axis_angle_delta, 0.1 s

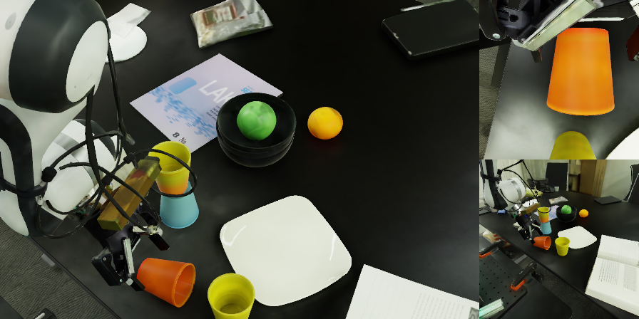R 415 121 53, 18 -56 -81, 94 35 -3, 84. Camera 103 -364 958, 50 45 -74, 67 -74 0

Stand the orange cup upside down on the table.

position: 0.1 0.0 -2.0; rotation: -0.85 -0.49 -0.19 8.1; gripper: 8.5
